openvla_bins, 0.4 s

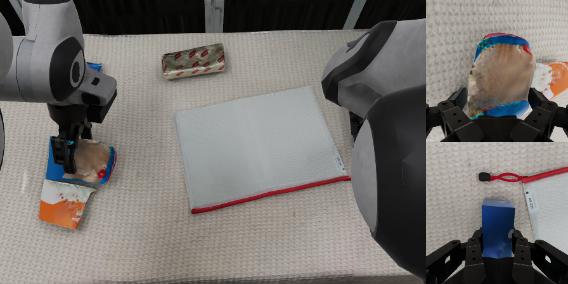R 324 -11 864, -3 42 91, -100 -4 -1, 34. L -274 27 857, -6 75 66, -13 64 -75, 85. Camera 824, 0 -41 -91

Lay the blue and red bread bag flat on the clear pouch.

128 128 128 128 128 128 0 128 128 128 128 128 128 255
